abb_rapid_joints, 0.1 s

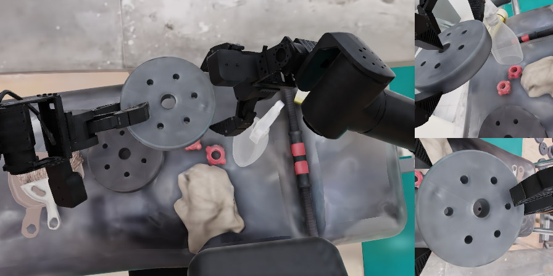R joints -49 -36 50 -126 -13 69 63, 399 18 214, 0 58 -82, 100 4 3, 108. L joints -42 75 -35 -123 -33 -47 -44, 383 152 266, 35 -60 -72, 23 80 -55, 64. Camera 147 43 1085, 20 -2 -98, -12 -99 0
T_ROB_R: MoveAbsJ [-48.9,-36.4,50.2,-125.6,-13.3,69.3,62.7], vmax, fine, tool0;
T_ROB_R: g_MoveTo 107.8;
T_ROB_L: MoveAbsJ [-41.6,74.9,-34.6,-123.3,-32.9,-46.5,-44.0], vmax, fine, tool0;
T_ROB_L: g_MoveTo 63.8;

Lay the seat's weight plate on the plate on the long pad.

T_ROB_R: MoveAbsJ [-50.3,-29.9,55.8,-119.9,-10.9,65.6,62.0], vmax, fine, tool0;
T_ROB_L: MoveAbsJ [-30.8,79.1,-29.4,-122.2,-38.4,-46.3,-30.7], vmax, fine, tool0;
T_ROB_L: g_MoveTo 57.5;
